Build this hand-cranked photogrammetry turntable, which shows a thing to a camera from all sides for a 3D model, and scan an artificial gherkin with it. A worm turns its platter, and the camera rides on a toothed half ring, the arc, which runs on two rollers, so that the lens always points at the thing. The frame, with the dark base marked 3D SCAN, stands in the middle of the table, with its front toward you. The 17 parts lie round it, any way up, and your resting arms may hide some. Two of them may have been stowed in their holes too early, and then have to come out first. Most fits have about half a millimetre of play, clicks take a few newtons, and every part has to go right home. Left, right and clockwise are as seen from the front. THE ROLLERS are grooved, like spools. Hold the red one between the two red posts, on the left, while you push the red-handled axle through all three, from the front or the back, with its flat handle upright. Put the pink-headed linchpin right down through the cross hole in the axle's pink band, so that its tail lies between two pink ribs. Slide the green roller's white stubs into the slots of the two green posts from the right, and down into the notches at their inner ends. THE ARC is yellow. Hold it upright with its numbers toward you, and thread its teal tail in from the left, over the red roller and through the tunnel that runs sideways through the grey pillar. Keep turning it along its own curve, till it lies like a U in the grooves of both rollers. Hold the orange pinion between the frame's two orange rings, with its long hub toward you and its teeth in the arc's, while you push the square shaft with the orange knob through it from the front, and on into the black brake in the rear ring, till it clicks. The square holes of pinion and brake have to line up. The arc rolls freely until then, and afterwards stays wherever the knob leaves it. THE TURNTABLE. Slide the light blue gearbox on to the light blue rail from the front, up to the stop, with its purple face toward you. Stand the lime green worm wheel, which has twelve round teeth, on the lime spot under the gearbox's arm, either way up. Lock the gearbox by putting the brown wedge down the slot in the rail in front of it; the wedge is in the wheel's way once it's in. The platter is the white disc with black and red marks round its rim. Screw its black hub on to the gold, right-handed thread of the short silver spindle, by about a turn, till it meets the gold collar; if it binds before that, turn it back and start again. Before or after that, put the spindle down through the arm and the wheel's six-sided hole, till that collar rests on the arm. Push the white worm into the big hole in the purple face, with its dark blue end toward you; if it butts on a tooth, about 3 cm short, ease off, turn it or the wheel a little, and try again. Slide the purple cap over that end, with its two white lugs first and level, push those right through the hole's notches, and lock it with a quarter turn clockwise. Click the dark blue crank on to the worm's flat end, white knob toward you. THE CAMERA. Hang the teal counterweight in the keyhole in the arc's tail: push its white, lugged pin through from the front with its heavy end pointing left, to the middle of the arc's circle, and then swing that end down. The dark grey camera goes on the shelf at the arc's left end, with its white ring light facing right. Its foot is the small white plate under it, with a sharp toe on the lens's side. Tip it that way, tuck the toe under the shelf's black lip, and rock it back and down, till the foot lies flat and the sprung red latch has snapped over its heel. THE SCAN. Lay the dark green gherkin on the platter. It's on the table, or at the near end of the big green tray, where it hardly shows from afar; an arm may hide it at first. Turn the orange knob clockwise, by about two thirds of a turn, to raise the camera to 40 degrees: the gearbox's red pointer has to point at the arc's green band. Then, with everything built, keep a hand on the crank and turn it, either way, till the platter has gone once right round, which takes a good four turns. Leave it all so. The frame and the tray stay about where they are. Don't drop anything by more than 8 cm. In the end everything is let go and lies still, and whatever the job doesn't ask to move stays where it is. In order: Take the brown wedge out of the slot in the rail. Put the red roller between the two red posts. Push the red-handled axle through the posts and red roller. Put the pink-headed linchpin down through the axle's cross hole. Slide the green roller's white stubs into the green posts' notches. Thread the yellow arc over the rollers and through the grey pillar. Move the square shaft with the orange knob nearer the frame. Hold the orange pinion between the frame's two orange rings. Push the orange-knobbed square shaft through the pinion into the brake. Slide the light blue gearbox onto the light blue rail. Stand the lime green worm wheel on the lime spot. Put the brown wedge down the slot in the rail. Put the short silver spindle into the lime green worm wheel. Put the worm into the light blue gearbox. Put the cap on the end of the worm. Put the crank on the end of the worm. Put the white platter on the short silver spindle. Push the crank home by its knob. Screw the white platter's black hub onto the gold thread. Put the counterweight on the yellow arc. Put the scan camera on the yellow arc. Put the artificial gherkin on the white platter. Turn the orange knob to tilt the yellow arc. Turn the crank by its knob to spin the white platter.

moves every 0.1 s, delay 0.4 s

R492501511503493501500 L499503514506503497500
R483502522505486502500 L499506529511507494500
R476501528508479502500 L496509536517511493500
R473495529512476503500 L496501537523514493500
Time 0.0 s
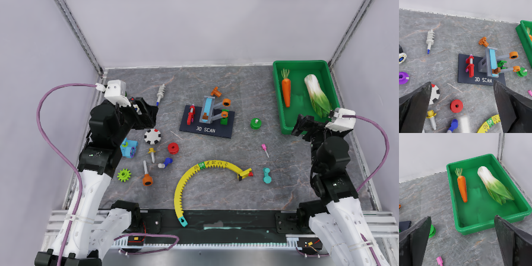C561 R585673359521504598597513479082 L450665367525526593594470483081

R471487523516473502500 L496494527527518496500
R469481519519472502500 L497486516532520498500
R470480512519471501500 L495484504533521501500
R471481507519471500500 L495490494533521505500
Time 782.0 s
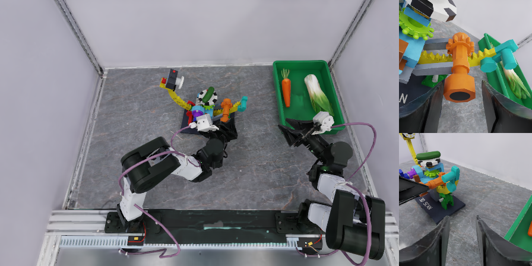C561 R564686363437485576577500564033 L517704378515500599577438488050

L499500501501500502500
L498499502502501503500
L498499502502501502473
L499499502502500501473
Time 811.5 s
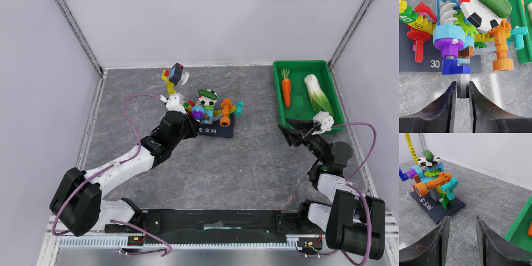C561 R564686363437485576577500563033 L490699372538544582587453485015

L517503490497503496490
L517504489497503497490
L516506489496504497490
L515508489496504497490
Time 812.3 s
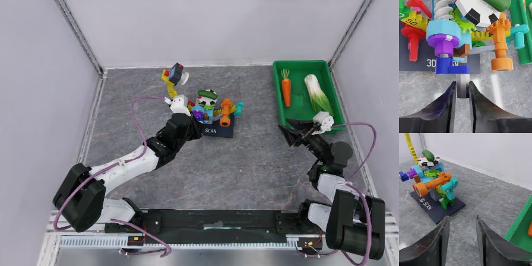C561 R564686363437485576577500563033 L493701371537544582587453486015

L511513488495503498490
L510514488496503498490
L509515488496502498490
L508518488495502499490
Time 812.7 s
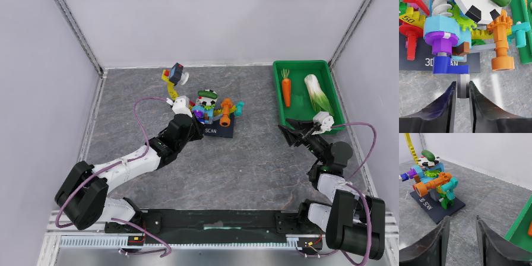C561 R564686363437485576577500563033 L494702371537545582587454486015

L508519488495502499490
L507521488495502500490
L506521488495502500490
L506518488495502500490
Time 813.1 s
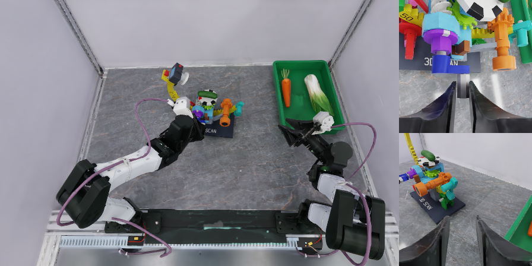C561 R564686363437485576577500563033 L495704371537544582587453486015

L504518488494502500490
L503519489494502500490
L502521490494501500490
L500523490494501500490
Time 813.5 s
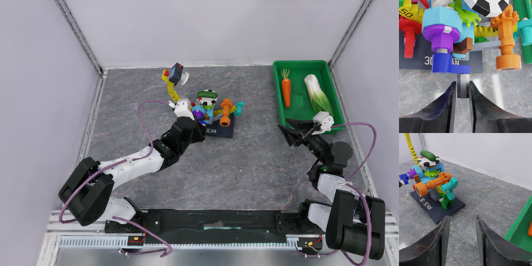C561 R564686363437485576577500563033 L495706371536545582588454487015

L500523491494500500490
L499523491494500500490
L499522491494501501490
L498521491494501500490
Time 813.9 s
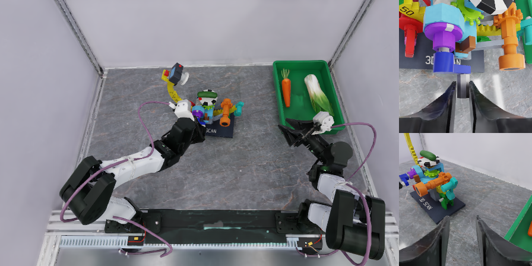C561 R564686363437485576577500563033 L495708371535545582588454487015

L498521492494501500490
L497523492494501501490
L496525492494501501490
L495525492494501501490
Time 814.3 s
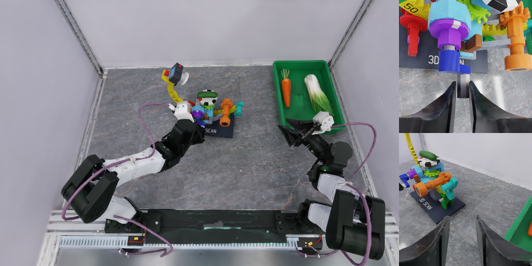C561 R564686363437485576577500563033 L494709371534544583588454488015

L495524493494501501490
L493523494494501501490
L492523494494501502490
L491523495494501502490
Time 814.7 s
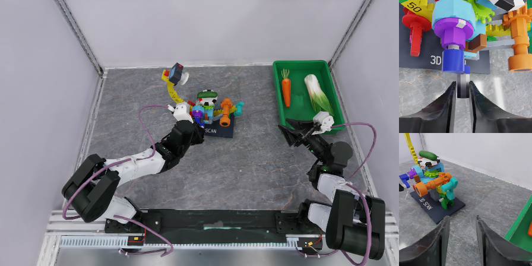C561 R564686363437485576577500563033 L493711372533543584588454489015

L491522495494501502490
L489521496495501502490
L487520497495500503490
L485519499495500503490
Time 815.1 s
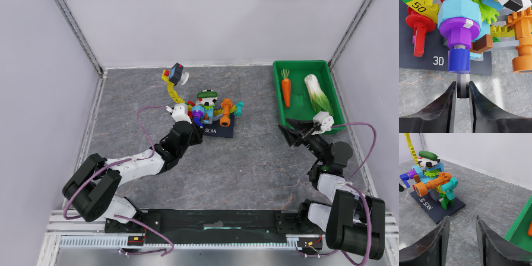C561 R564686363437485576577500563033 L492712372533543584588453489015

L484518500496499504490
L484517500496499504490
L483515501496498504490
L482512502497498504490
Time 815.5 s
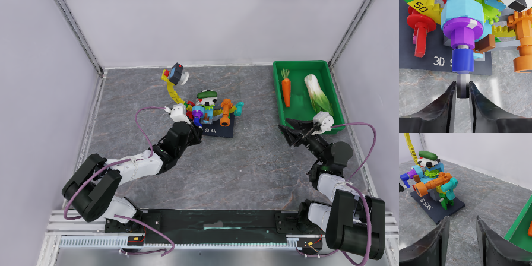C561 R564686363437485576577500563033 L492712372535542584586451488015

L481510503497497503490
L479509504498496503490
L479506504499496503490
L481505504499496503490
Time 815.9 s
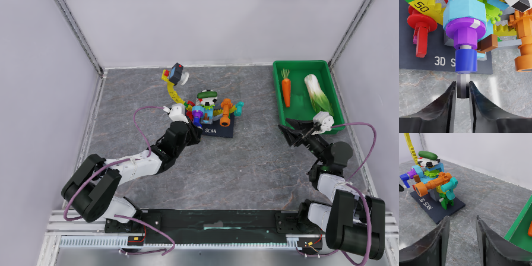C561 R564686363437485576577500563033 L491713373537542583586450486015

L482503504499495503490
L483500505500495502490
L482497505500495502490
L481494506501495501490
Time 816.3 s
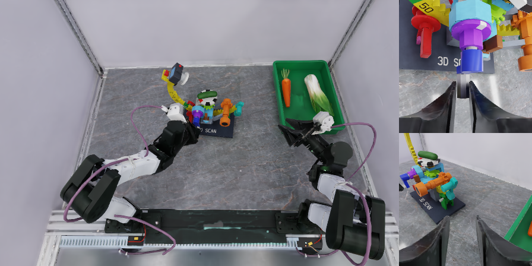C561 R564686363437485576577500563033 L489713373538542582586451486015

L481492507501495501490
L483490507502495500490
L485488507502495500490
L487486507503496499490
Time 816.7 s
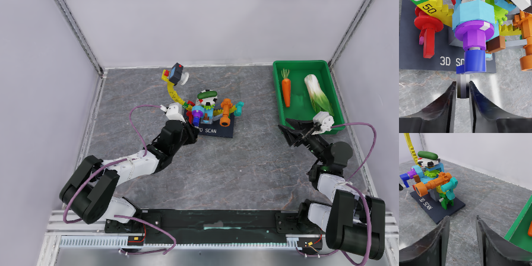C561 R564686363437485576577500563033 L487713373538543582586451486015

L488483508503496499490
L490481508504496498490
L491479508504497498490
L492477508504497497490
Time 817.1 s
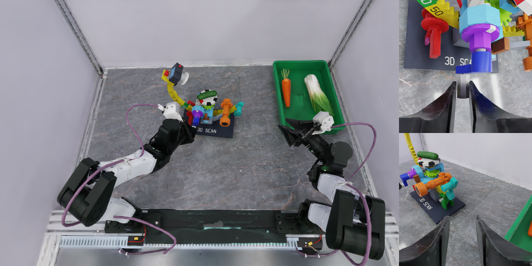C561 R564686363437485576577500563033 L485712373537544582586451487015

L493478508504497497490
L495477508505498497490
L497475508505498497490
L498473508505498497490
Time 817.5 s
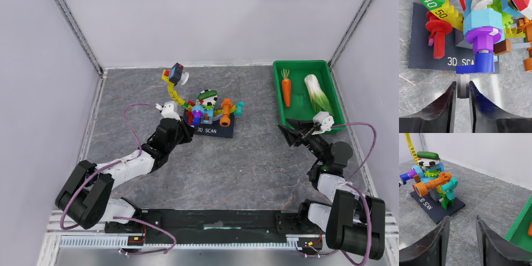C561 R564686363437485576577500563033 L484711373537544582586451487015

L499470508505499497490
L500469508505499496490
L500468508506499495490
L501469508506499495490
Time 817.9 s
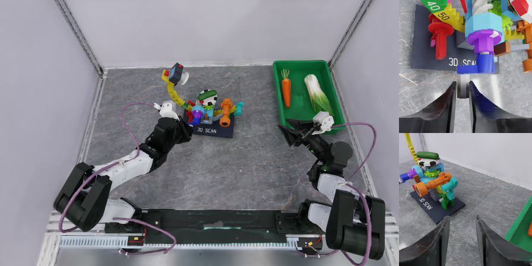C561 R564686363437485576577500563033 L483710373537544582586451487015

L503468508507500495490
L505467507507500495490
L507465507507501494490
L508463506507501494490
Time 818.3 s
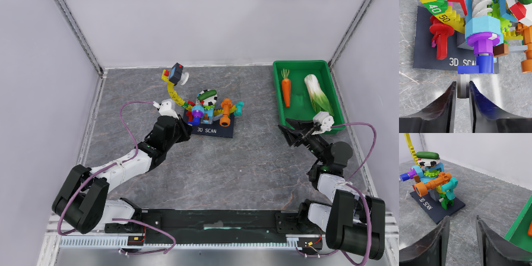C561 R564686363437485576577500563033 L482709373536545582587452488015

L510462506507502493490
L511460505508502493490
L512462505508502492490
L513462505508503492490
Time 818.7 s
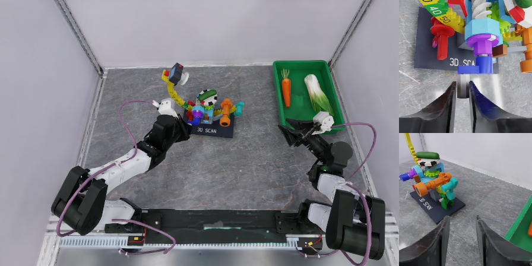C561 R564686363437485576577500563033 L482708373536546581587452489015

L514461505508503492490
L516461504507503492490
L518460503508504492490
L519460502508504491490
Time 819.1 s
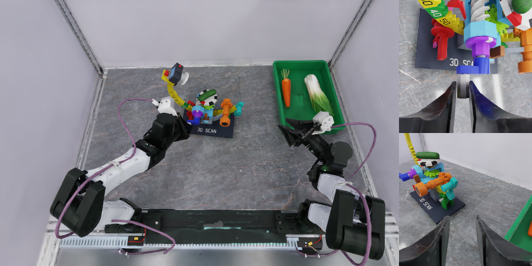C561 R564686363437485576577500563033 L482706373535546581587453489015

L521461501508504491490
L523463500507504491490
L524466499506505492490
L524470498505504492490
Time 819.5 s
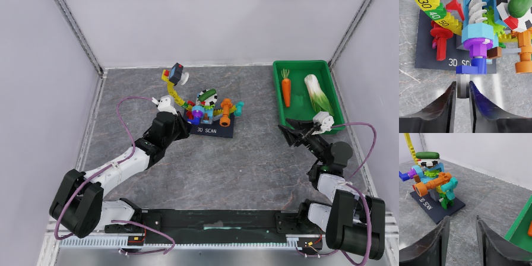C561 R564686363437485576577500563033 L482704373535547581588453489015

L518477499503503493490
L513482500502501495490
L513485499501500495490
L515487498501500496490
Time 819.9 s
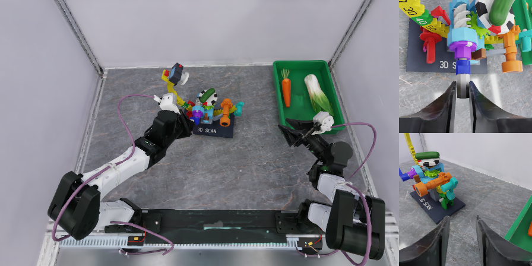C561 R564686363437485576577500563033 L486699372540543581586451484015

L514488497501500496490
L513491497500500497490
L512494497499500497490
L513496497499500497490
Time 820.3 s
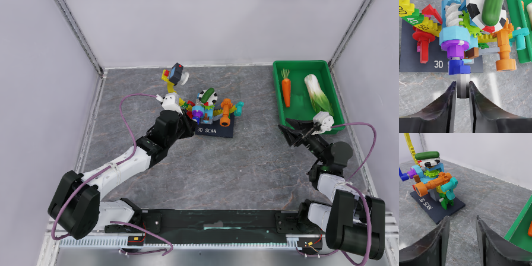C561 R564686363437485576577500563033 L488699372540543581586451484015

L512496497
L512498498499499498490
L512499499499498498490
L511499499499498498490
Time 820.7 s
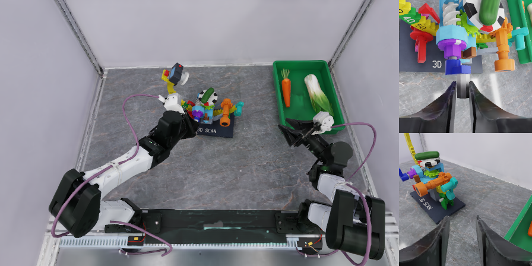C561 R564686363437485576577500563033 L489699372539543581586452484015

L508498499499498498490
L505497499499498497490
L505496500499499497490
L505496499
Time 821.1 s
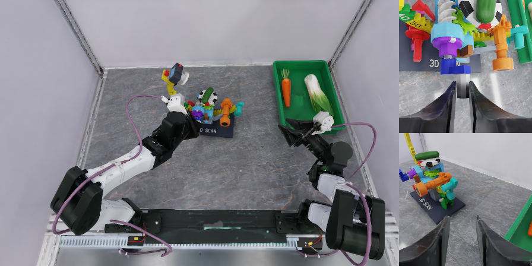C561 R564686363437485576577500563033 L492700371538544581587453485015

L505496499
L504496499
L504496499
L503497499
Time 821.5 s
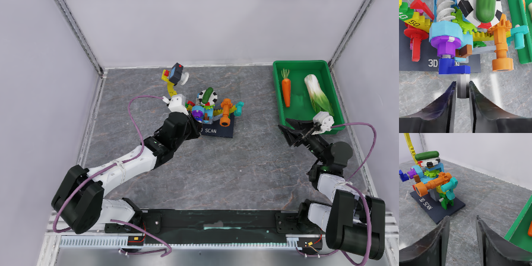C561 R564686363437485576577500563033 L492700371538544582587452486015

L503497499
L502497500
L502497500
L502497500
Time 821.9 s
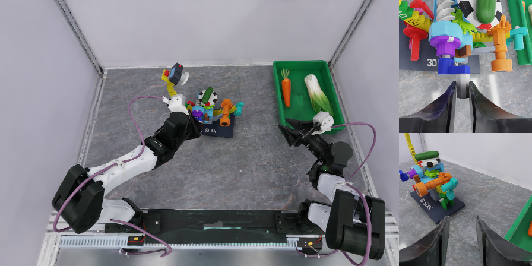C561 R564686363437485576577500563033 L492700371537544582587451487015

L502497500
L502497500
L502497500
L502498500
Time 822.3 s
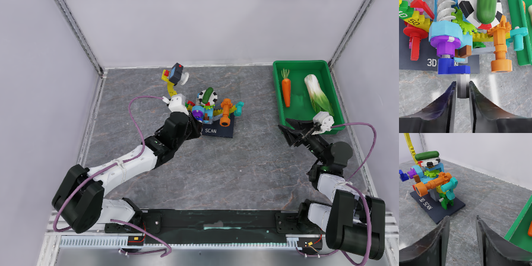C561 R564686363437485576577500563033 L492700371537545582586451488015

L502498500
L502498500
L502498500
L502498500
L502498500
L502498500
L502498500
L502498500
L502498500
L504500498
L507503496500502500490
L510505495
L511507494499503500490
L511509492
L511510491498503500490
L511512490498503500490
L511514489497503499490
L510516489497503500490
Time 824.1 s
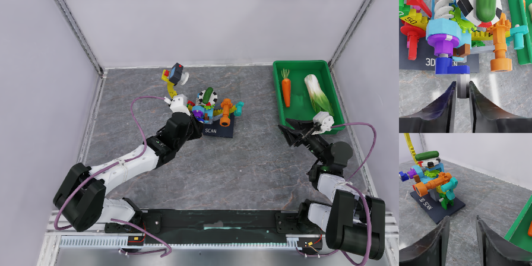C561 R564686363437485576577500563033 L493701371537545581587452487015

L509519489497503500490
L508522489497502500490
L507523489497502500490
L505524490497502500490
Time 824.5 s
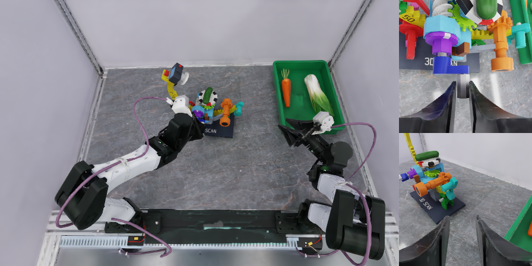C561 R564686363437485576577500563033 L494702371536545581587453487015

L503525490496501500490
L501526491496501501490
L499528492496500501490
L497529492496500502490
